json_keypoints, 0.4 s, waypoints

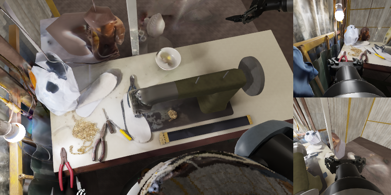R 420 -580 285, 72 37 -59, 48 -88 3, 103. L 274 266 57, 89 -16 -42, -18 -98 -1, 88. Camera 106 16 927, 29 -20 -93, -57 -82 0
{"right": {"points": [333.6, -624.3, 356.1, 390.4, -525.7, 283.5, 448.9, -634.1, 286.8]}, "left": {"points": [166.7, 285.3, 108.0, 264.2, 213.0, 56.9, 283.4, 319.5, 57.5]}}

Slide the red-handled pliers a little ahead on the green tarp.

{"left": {"points": [165.4, 295.8, 97.1, 260.5, 223.1, 42.5, 280.7, 329.3, 43.3]}}
